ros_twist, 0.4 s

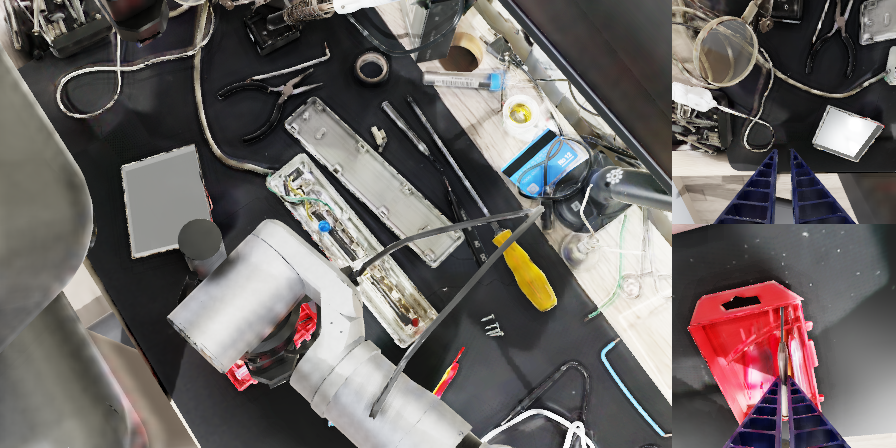R 159 -68 17, -1 0 -100, -11 -99 0, 8. L 237 270 154, 0 0 -100, 1 -100 0, 15. Camera 176 -200 951, 14 21 -97, 82 -57 0

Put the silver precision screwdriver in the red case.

right_twist: {linear: {x: 0.000, y: -0.001, z: -0.002}, angular: {x: 0.00, y: 0.00, z: 0.02}}
right_gripper: {position: 0.023}
left_twist: {linear: {x: 0.000, y: 0.000, z: 0.000}, angular: {x: 0.00, y: 0.00, z: 0.00}}
left_gripper: {position: 0.014}
